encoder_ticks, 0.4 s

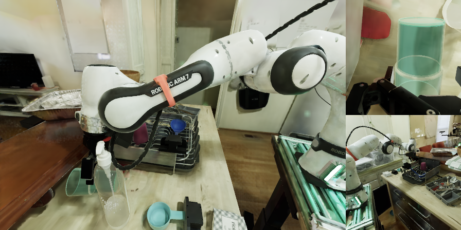R joints 22 70 11 -45 -4 125 -4, 739 412 77, 10 19 -98, -51 85 12, 85. Camera 385 610 458, 36 -82 -44, -91 -41 3
2302,2841,2174,1540,2007,3470,2006,85

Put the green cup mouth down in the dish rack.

2304,2859,2172,1528,2004,3504,2002,85
